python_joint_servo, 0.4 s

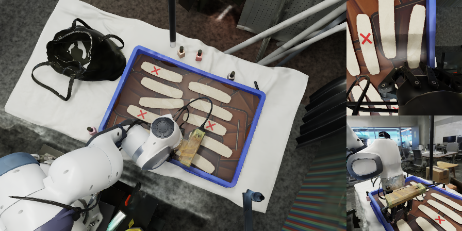R joints -15 4 -21 -148 -11 155 -109, 364 -291 73, -2 -14 -99, -99 14 0, 52. Camera 229 -324 1272, 21 7 -97, 33 -95 0
arm.servo_j([-0.264, 0.076, -0.374, -2.575, -0.195, 2.709, -1.903])
arm.gripper.move(0.052)

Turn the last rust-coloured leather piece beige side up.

arm.servo_j([-0.267, 0.071, -0.367, -2.580, -0.197, 2.705, -1.897])
